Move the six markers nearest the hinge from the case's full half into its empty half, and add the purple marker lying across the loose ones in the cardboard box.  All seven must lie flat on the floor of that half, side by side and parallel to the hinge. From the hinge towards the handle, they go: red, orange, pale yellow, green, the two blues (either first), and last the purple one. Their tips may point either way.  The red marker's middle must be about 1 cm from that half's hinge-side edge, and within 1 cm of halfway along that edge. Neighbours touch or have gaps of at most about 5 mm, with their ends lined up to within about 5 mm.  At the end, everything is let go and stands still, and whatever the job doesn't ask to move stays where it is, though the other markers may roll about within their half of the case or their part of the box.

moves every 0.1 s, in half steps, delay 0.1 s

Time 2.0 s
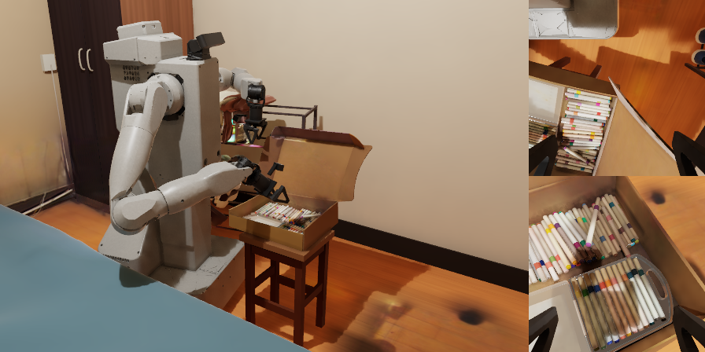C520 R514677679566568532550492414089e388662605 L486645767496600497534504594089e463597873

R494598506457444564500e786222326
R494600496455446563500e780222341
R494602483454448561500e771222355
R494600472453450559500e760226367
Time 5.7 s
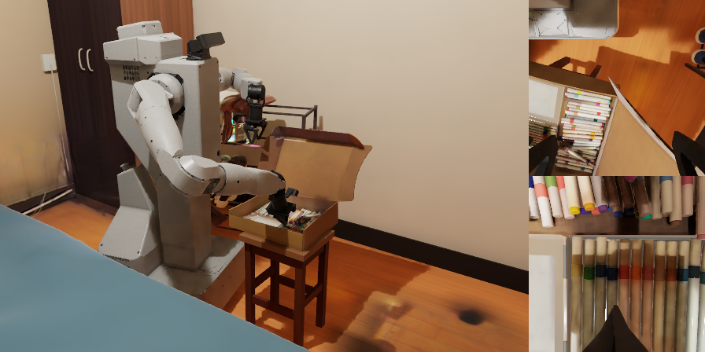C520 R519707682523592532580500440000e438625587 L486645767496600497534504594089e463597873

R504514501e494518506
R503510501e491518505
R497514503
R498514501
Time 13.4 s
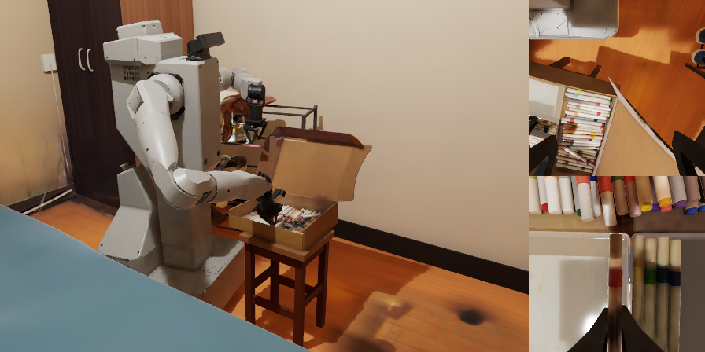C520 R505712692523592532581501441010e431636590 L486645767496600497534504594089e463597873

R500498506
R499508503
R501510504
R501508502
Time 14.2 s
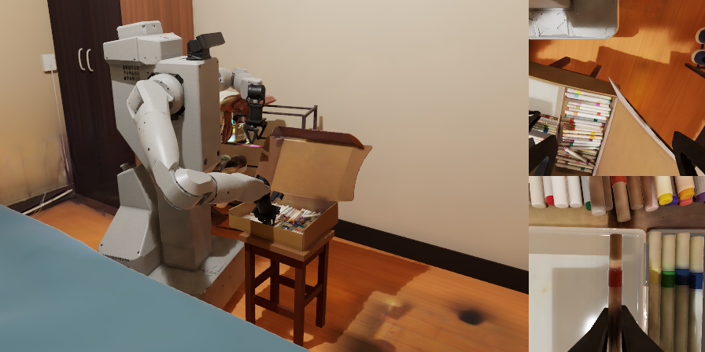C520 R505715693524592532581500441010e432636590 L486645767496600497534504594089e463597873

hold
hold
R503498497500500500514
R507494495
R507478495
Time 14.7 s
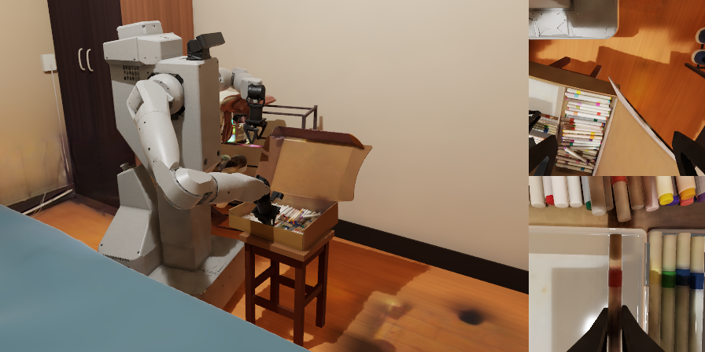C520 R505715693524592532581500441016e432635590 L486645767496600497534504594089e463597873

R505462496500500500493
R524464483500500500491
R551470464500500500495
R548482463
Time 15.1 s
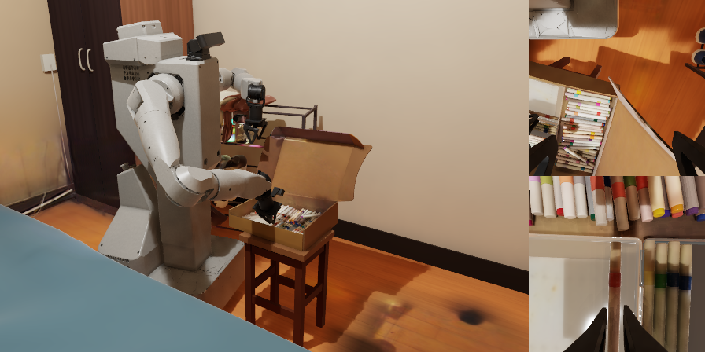C520 R507710693522592533581502442013e434633589 L486645767496600497534504594089e463597873

R554488461
R553492464
R540498470
R538500471
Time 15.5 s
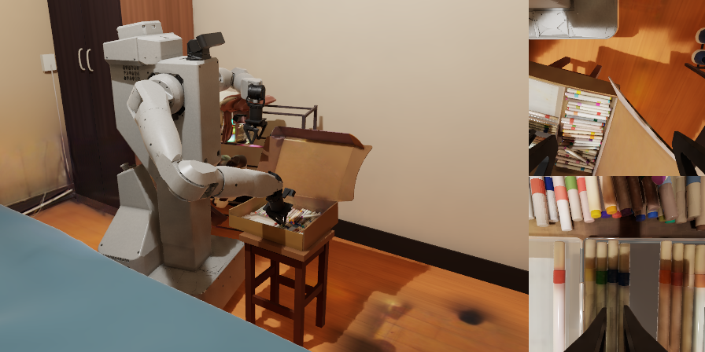C520 R517709685522592532580501441013e437628588 L486645767496600497534504594089e463597873

R536498481
R535500479
R532498478
R524498485e501504502
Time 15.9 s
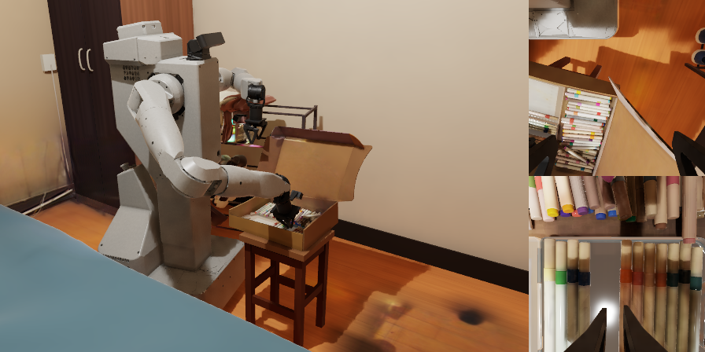C520 R524709680523592532580501441013e439626588 L486645767496600497534504594089e463597873

R517500489e499508503
R509500495
R496506501
R489508506
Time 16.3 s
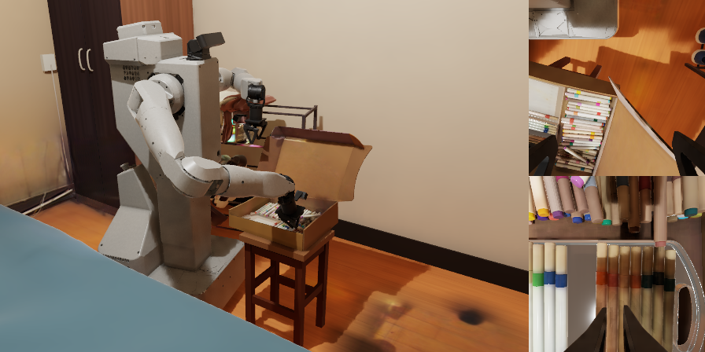C520 R527708678524592532580500441013e440626588 L486645767496600497534504594089e463597873

R488510509
R489512506
R493512505
R497508503
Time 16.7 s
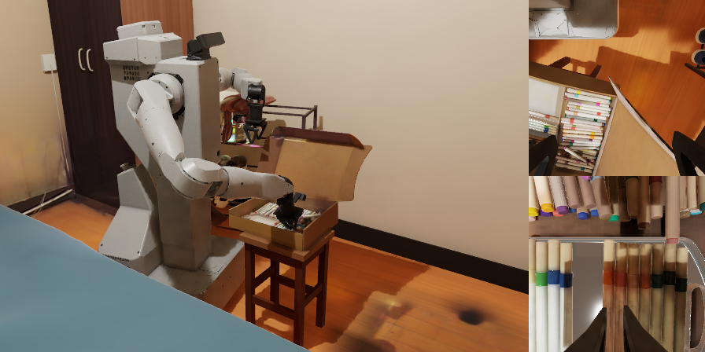C520 R526710679523592532580501441013e439627589 L486645767496600497534504594089e463597873

R497504503
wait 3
R498502501
R495504504
R495508504
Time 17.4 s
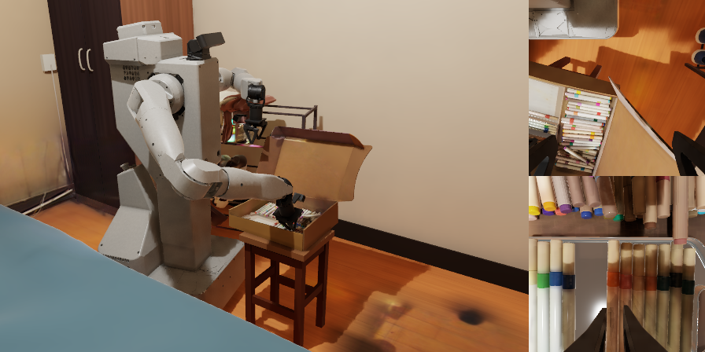C520 R525711679523592532581501441013e439628589 L486645767496600497534504594089e463597873

R496510501
R497512503
R495512504
R489510506
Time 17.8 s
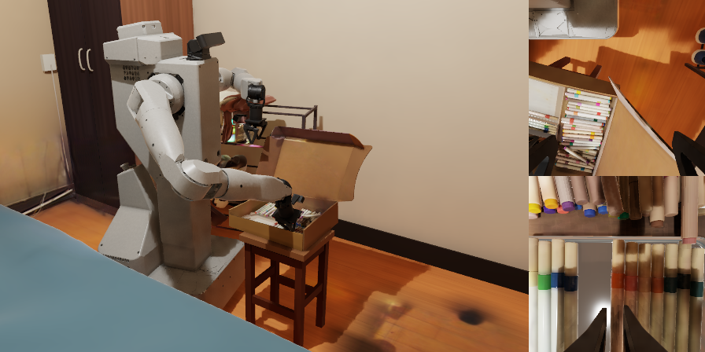C520 R525713680523592532581500441013e439629590 L486645767496600497534504594089e463597873

R486506509e486518503
R486506507e488516502
R479510508
R480506509
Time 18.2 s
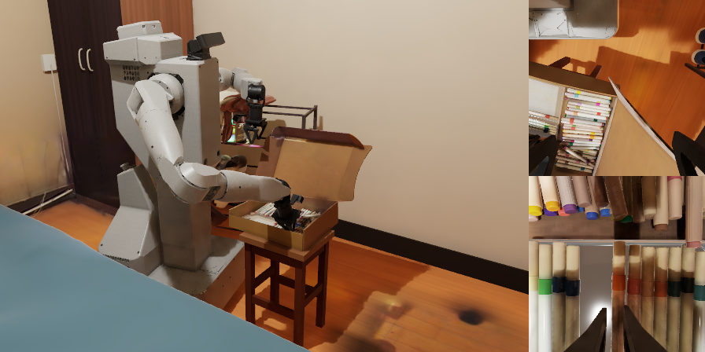C520 R524713681525591532580498441013e438631590 L486645767496600497534504594089e463597873

R480506509
R486508507
R490514502
R490512502
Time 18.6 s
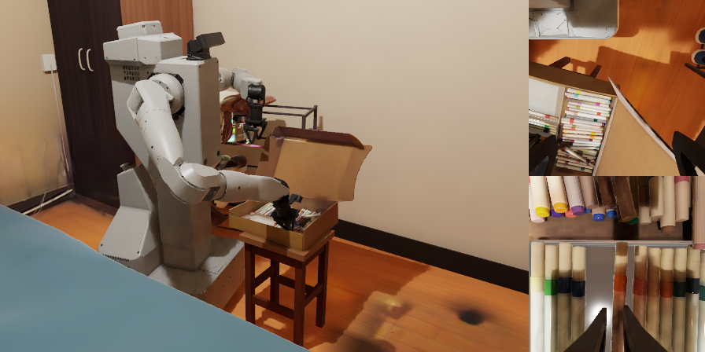C520 R524713682526591531581498441013e437632590 L486645767496600497534504594089e463597873

R489512500
R487510500
R487510500
R487510500
R490510502
R490508502
R490508502
R492508496
R495504493
R496506495
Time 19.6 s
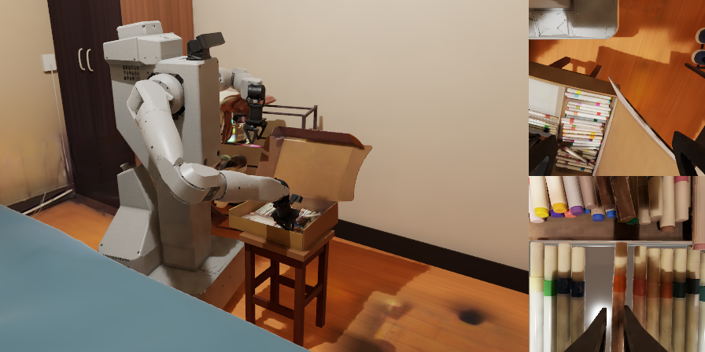C520 R524714682525591532581499441013e437632590 L486645767496600497534504594089e463597873

R494510496
R494510496
hold
hold
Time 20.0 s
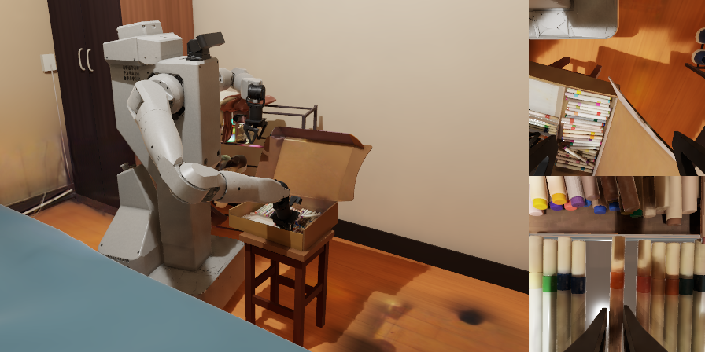C520 R523715681524592532581500441013e437632590 L486645767496600497534504594089e463597873

hold
R502498499500500500487
R502500499500500500487
R503500497497502499491
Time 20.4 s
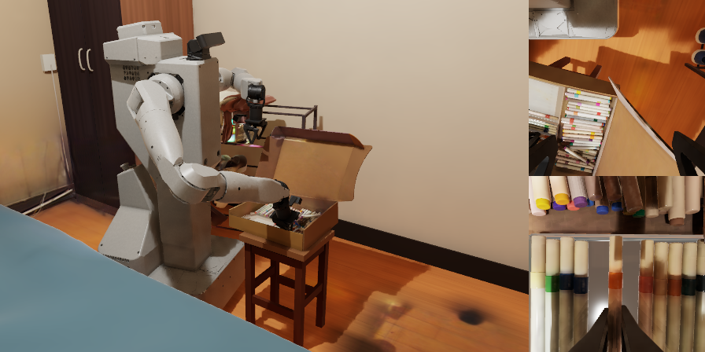C520 R522715682523592533581500441010e437632590 L486645767496600497534504594089e463597873

R503498497497502499491
R503500497499500498491
R504488494
R507476491
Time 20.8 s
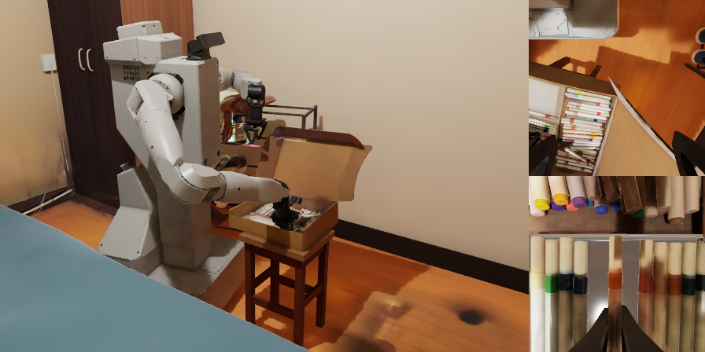C520 R522715682523592532581500441010e437632590 L486645767496600497534504594089e463597873

R505466496
R504458499
R478464521
R457470539
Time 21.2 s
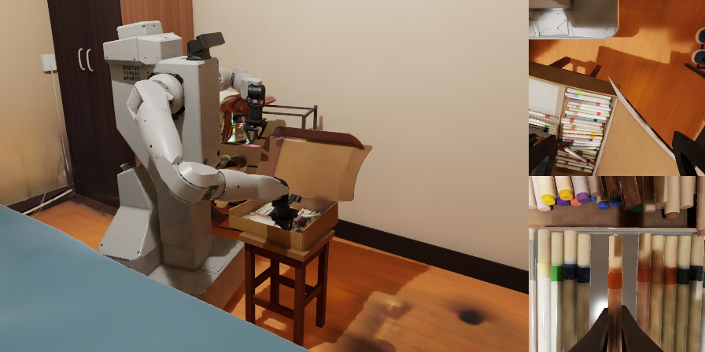C520 R521712681523592531581500441010e436631589 L486645767496600497534504594089e463597873

R456480542
R445496543
R445500541
R447498541
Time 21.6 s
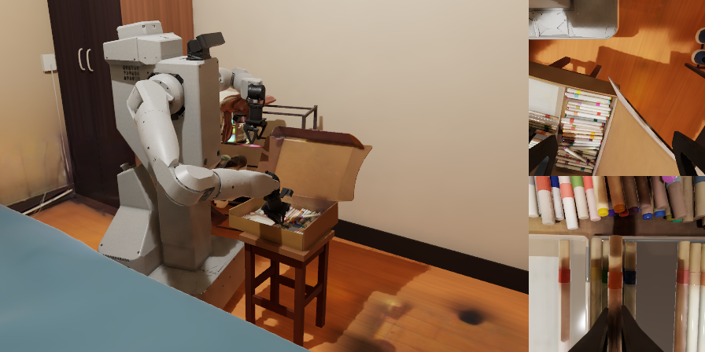C520 R513709688524592531581499441010e433633589 L486645767496600497534504594089e463597873

R455500540e497508503
R467502531e503502503
R475498526
R485494523
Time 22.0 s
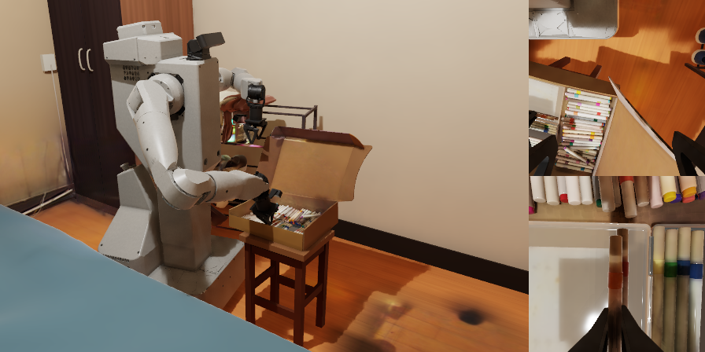C520 R502712693522592531581500441010e431636590 L486645767496600497534504594089e463597873

R484496521
R487498517
R495502510e511494500
R503504508e515490501
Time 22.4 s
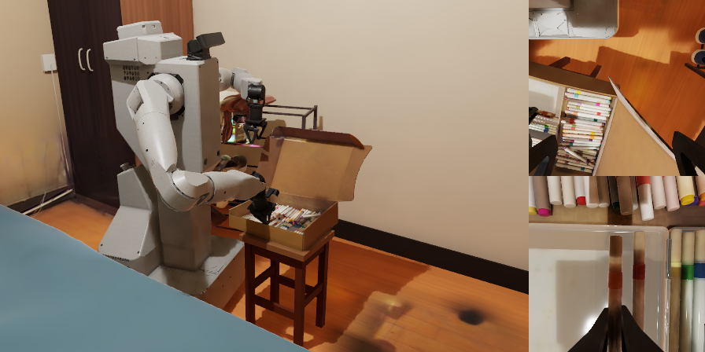C520 R500712696523592531581500441010e430637590 L486645767496600497534504594089e463597873

R506504506
R514498503
R510500503
R508502504
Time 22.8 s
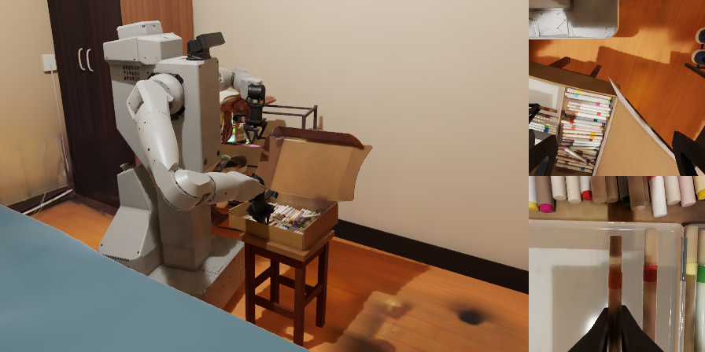C520 R499715696522592532581501441010e431637590 L486645767496600497534504594089e463597873

R508500504
R505498502
R504496501
R504498501
R503498501
hold
R508496497500500500514
R512492493
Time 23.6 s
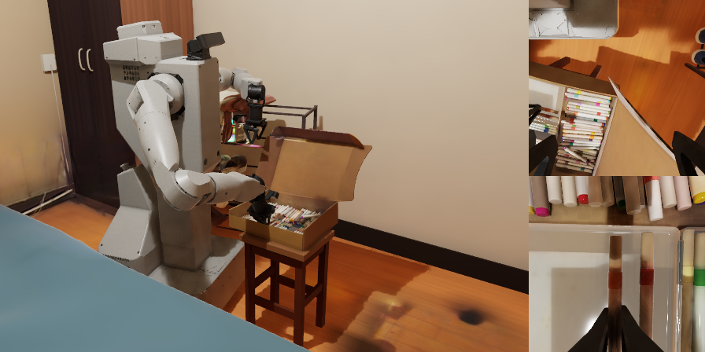C520 R500715697523592532581501441010e431637591 L486645767496600497534504594089e463597873

R517494489
R516494490500500500493
R512496493500500500491
R507496495500500500495
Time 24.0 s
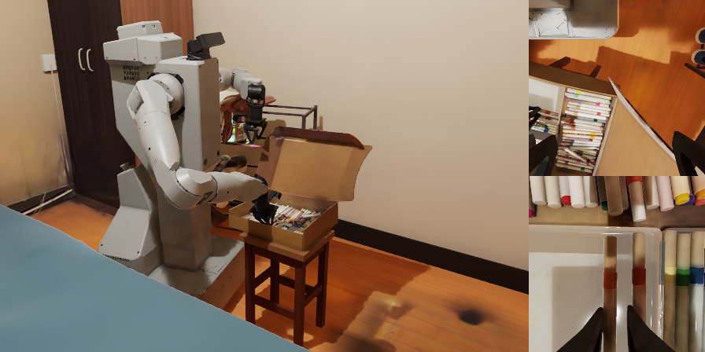C520 R503715695523592532580500441016e432636590 L486645767496600497534504594089e463597873

R502480499
R500462500
R520466491
R537478484
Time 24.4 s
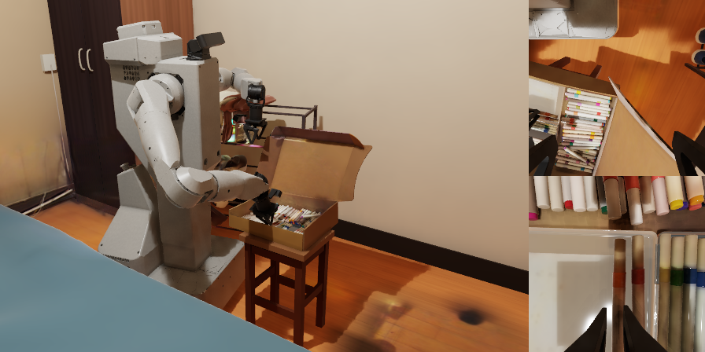C520 R503712695522592532581501442013e433634590 L486645767496600497534504594089e463597873

R544490475
R536490483
R526490489
R521490492
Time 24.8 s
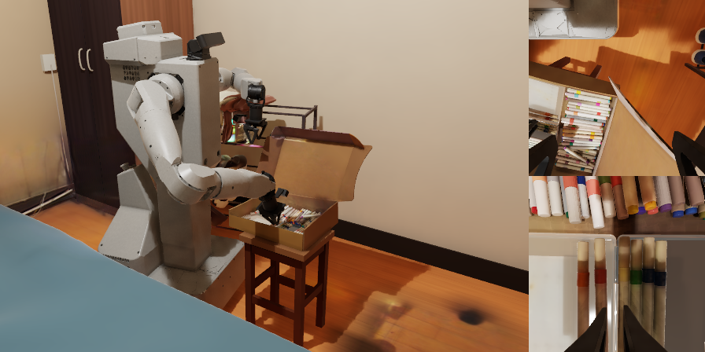C520 R510710690523592531581501441013e435631589 L486645767496600497534504594089e463597873

R515492495
R504498501
R495502508
R491504510
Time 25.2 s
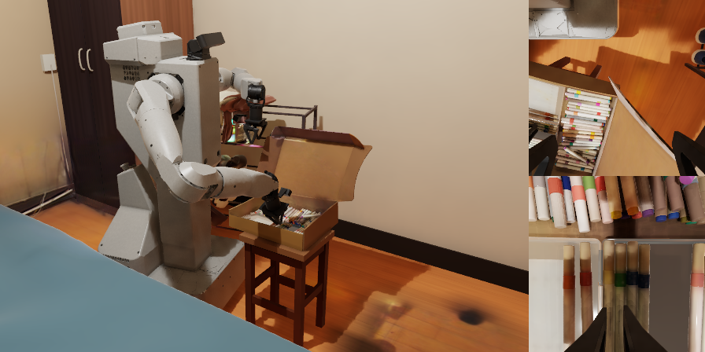C520 R512709689523592531581500441013e437630589 L486645767496600497534504594089e463597873

R493506509
R494508506
R498504505
hold
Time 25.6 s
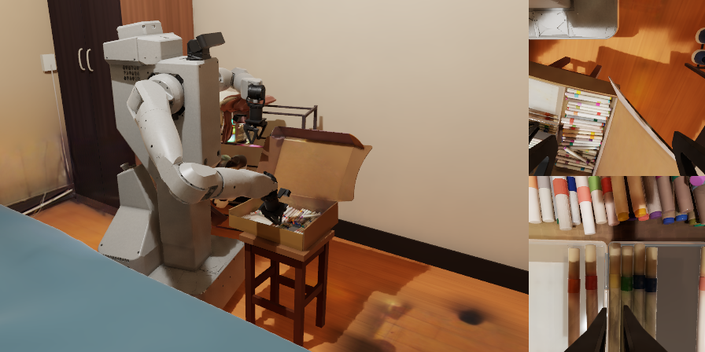C520 R511711691523592532581500441013e436631589 L486645767496600497534504594089e463597873

hold
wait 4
R496506501500500500494
R494514502500500500494
R497516503
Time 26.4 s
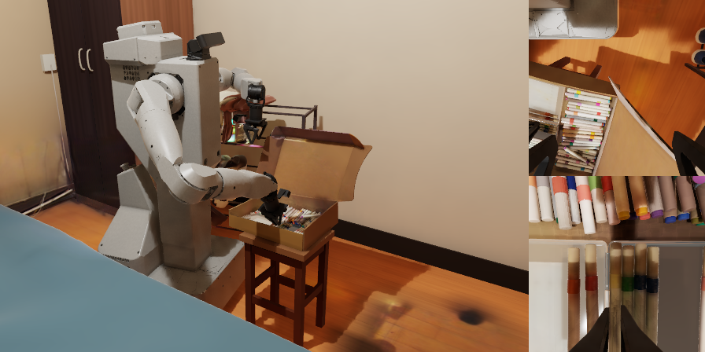C520 R511711691523592532581500441006e436632590 L486645767496600497534504594089e463597873

R496516501
R501508497
R505508496
R515508488
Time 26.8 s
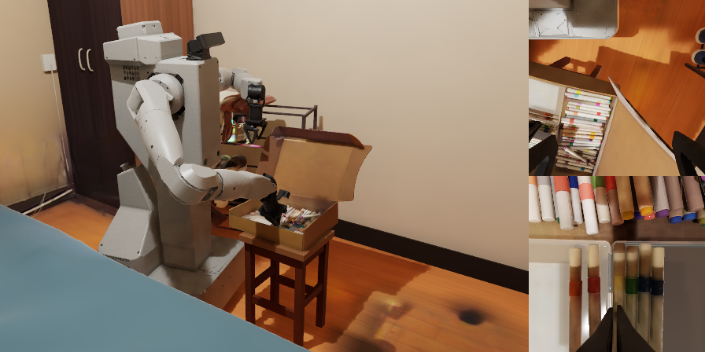C520 R511712691523592532581500441003e436632590 L486645767496600497534504594089e463597873

R523506481
R529506475e500500500
R528504473e500500500
R514502480
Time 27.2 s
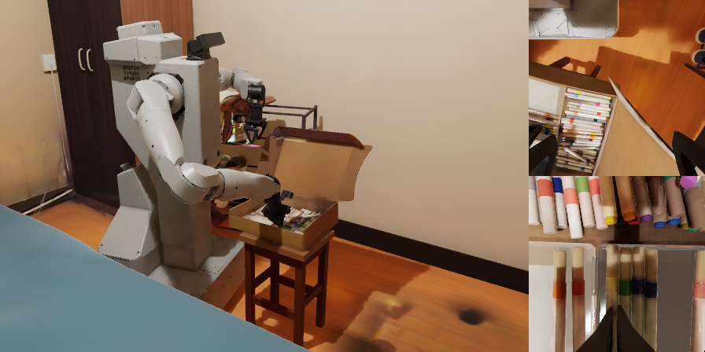C520 R515712689523591533581500441003e437631590 L486645767496600497534504594089e463597873

R507492489
R499484496
R492480503
R488486507
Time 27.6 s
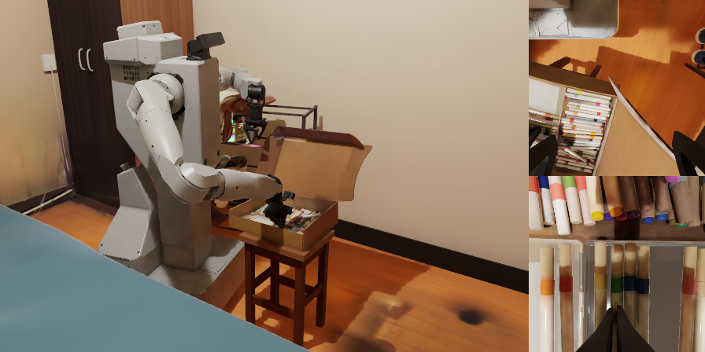C520 R516712688523592532581500441003e437631590 L486645767496600497534504594089e463597873

R488492509
R486500507
R486500507
R487502505
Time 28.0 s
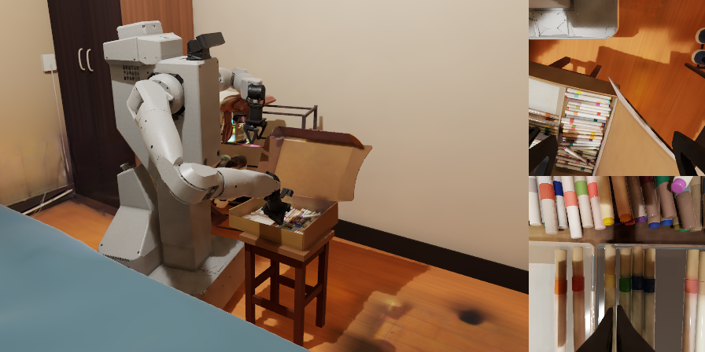C520 R514710690524592532581499441003e437632590 L486645767496600497534504594089e463597873

R491504503
R496508501
R497506499
hold
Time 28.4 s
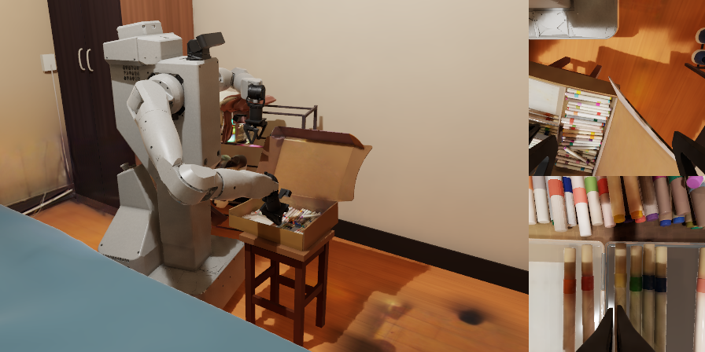C520 R512711690523592532581500441003e436632590 L486645767496600497534504594089e463597873

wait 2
R502504499500502500509
R503506497500502500509
R501510497501500502506
R502510499
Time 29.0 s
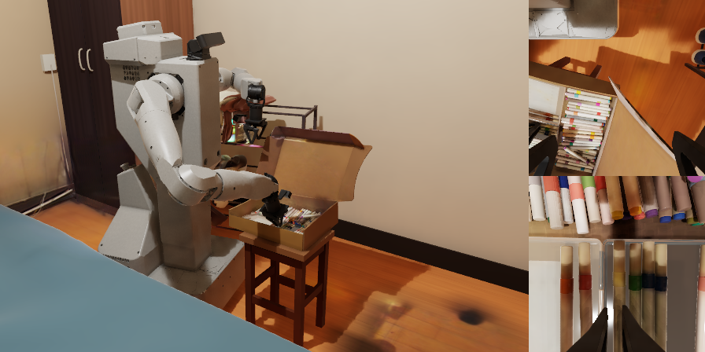C520 R513712690524592531581500441011e436633590 L486645767496600497534504594089e463597873

R500512500
R495514504
R493508505
R493506505
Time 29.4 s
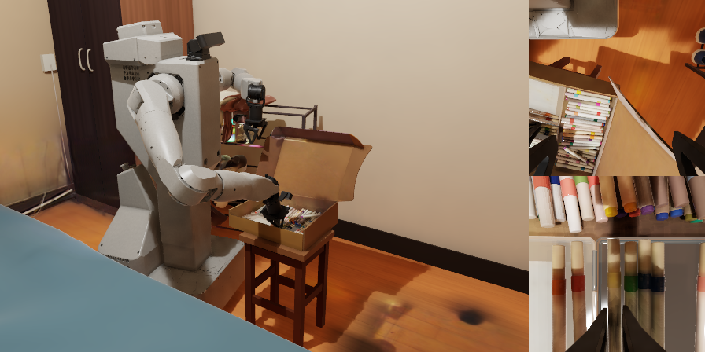C520 R513714689523592532580500440012e436633590 L486645767496600497534504594089e463597873

R496508501
R500510500
R500508500
hold
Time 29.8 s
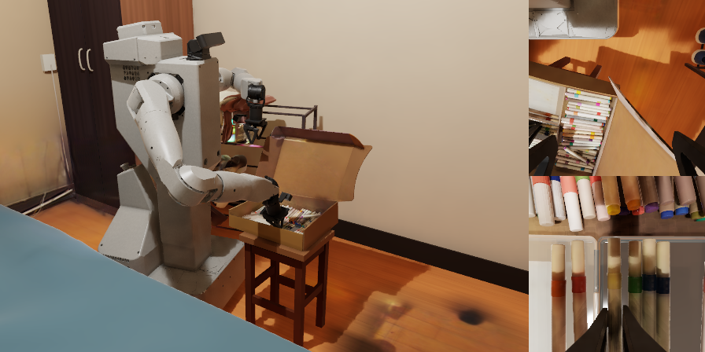C520 R513715689523592532580500440012e436634591 L486645767496600497534504594089e463597873

hold
hold
R498500501500500500488
R498502501500500500488
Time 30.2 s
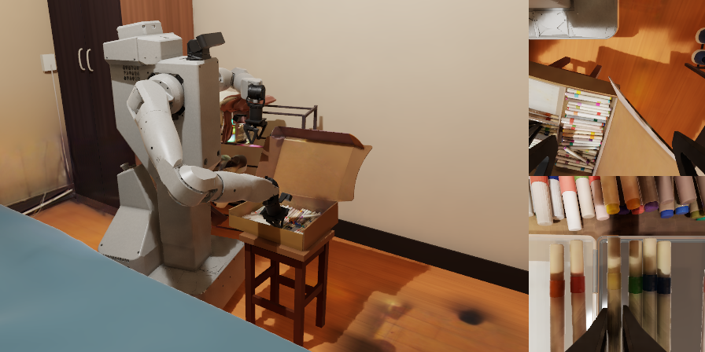C520 R513715689523592532580500440011e436634591 L486645767496600497534504594089e463597873

R498502501500500500492
R498500501500500500492
R500500500500500500492
R503490497
R504478492
R504468494
R501462497
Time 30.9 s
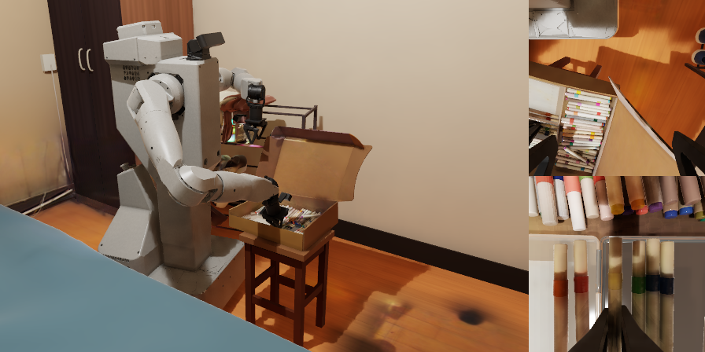C520 R512714690523592532581500441010e436634591 L486645767496600497534504594089e463597873

R479466514
R459474528
R459486528
R458506524
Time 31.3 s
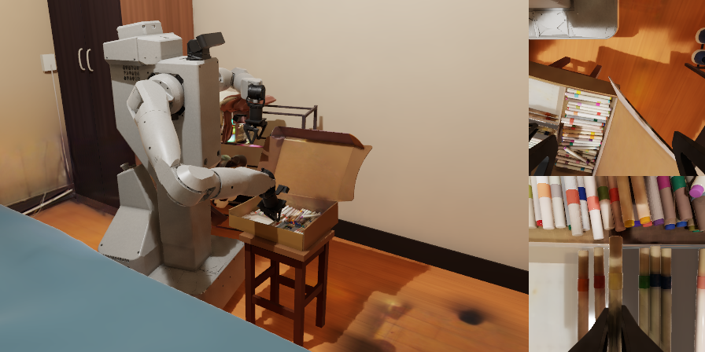C520 R509708693524592532581499441010e434634590 L486645767496600497534504594089e463597873

R468512516
R469512515e498504501
R470508517e502500499
R481504513
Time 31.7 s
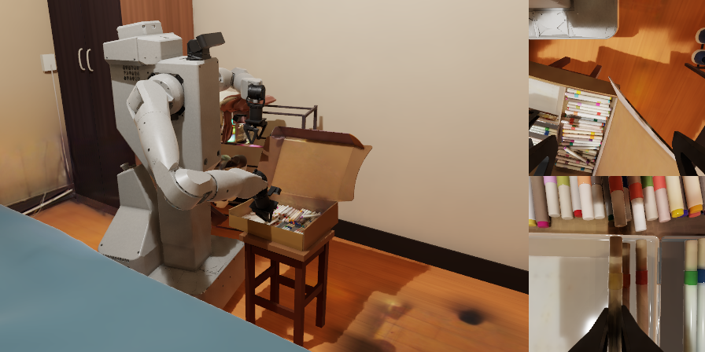C520 R500711697522592532581501441010e432636591 L486645767496600497534504594089e463597873

R500494506
R503502503
R504506501
R504510501
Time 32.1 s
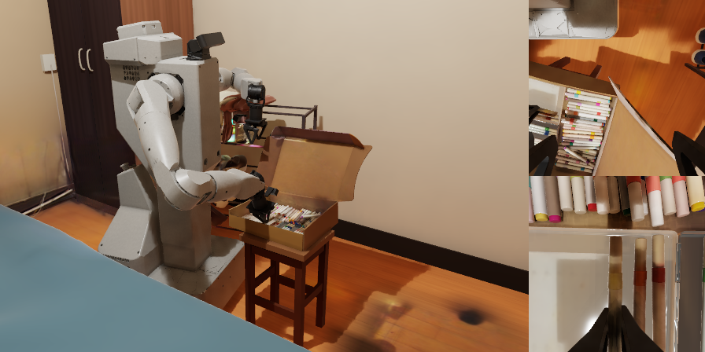C520 R499712698523592532581500441010e432637591 L486645767496600497534504594089e463597873

R506508498
R502510499
R500510500
R502506499
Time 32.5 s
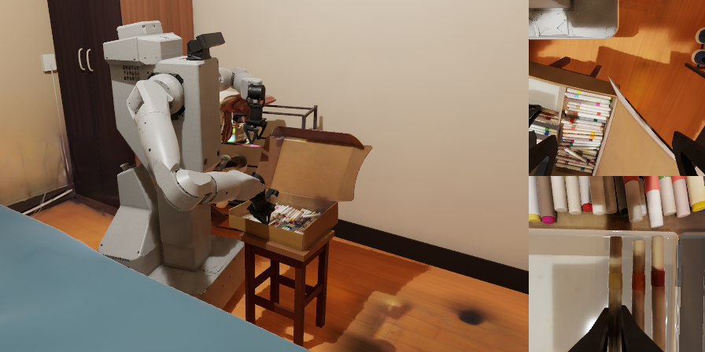C520 R500714698523592532580500440010e432637591 L486645767496600497534504594089e463597873

hold
hold
R504498499
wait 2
R505496496500500500514
R509492495
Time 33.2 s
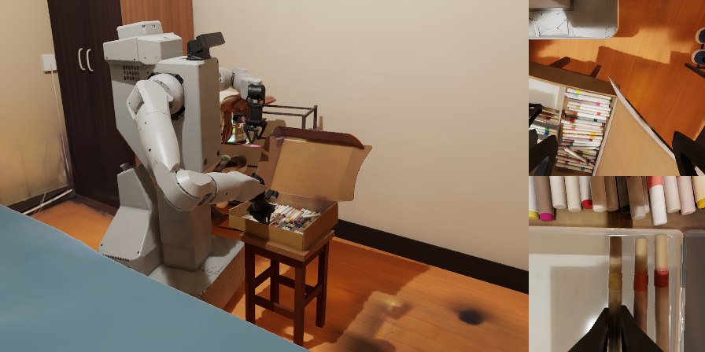C520 R500715698523592532580501441010e432637591 L486645767496600497534504594089e463597873

R508494493
R506498494499500498493
R502484495500500500492
R503466497500500500495
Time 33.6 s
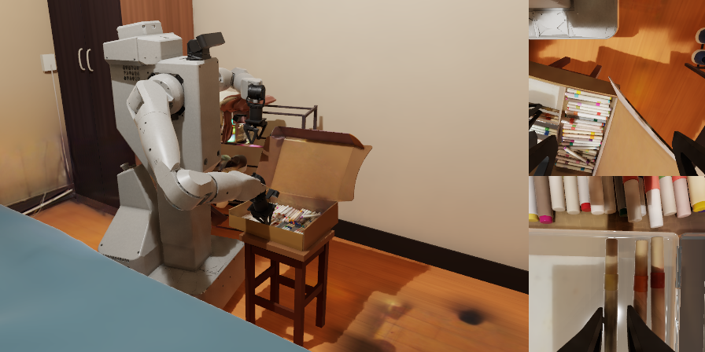C520 R500714698523592532581500441016e433636591 L486645767496600497534504594089e463597873

R527464482
R551472464
R552484462
R550494463
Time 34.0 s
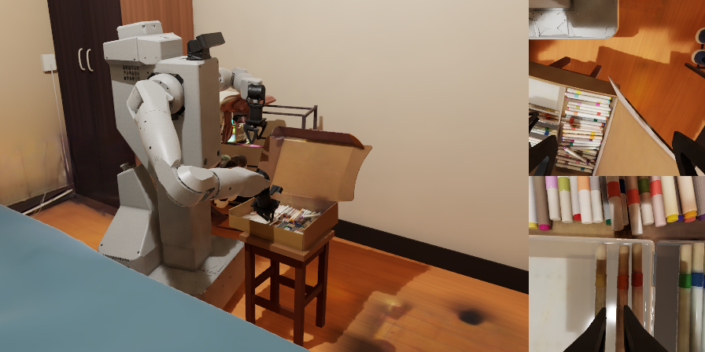C520 R505709695522592533581502442014e434633590 L486645767496600497534504594089e463597873

R540500470
R537502472
R530504476
R525500482
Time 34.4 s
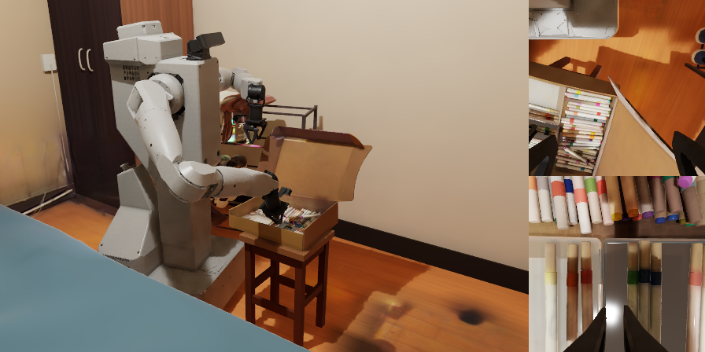C520 R513709689523592532581501441014e437629588 L486645767496600497534504594089e463597873

R521500486
R510500492
R500504500
R493510505
